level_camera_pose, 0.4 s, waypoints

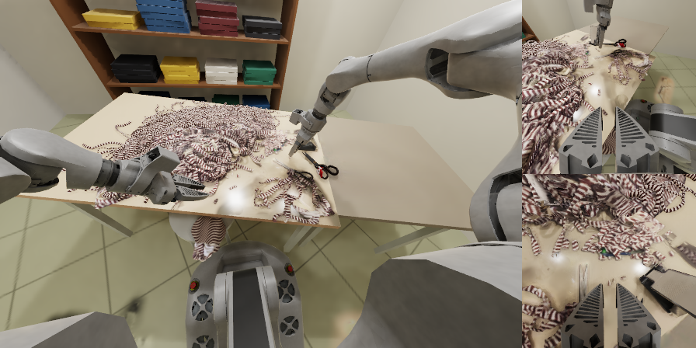R 211 546 597, -16 98 13, 63 0 77, 30. L -157 467 291, 54 77 35, 54 0 -84, 29. Base. Head -10 51. Camera 592, 7 77 63, 100 -9 0
R553636399484598513563500577030 L461617323554577535554500416029 B500500500 E500500

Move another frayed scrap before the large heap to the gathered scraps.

R522634392493600505534497594031 L461617323554577535554500416030 E500499
